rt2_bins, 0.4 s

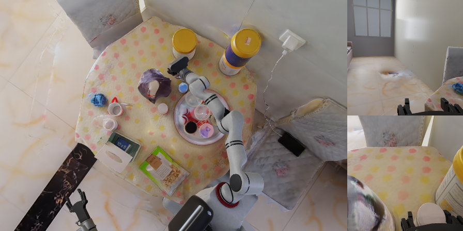R 554 -503 97, 59 -15 -80, -25 -97 -1, 62. L 515 320 213, 92 -28 -28, -28 -96 5, 63. Camera 305 -203 1534, 6 -6 -100, -78 -63 -1

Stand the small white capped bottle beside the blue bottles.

0 111 132 150 128 128 128 1 128 128 128 128 128 128 0
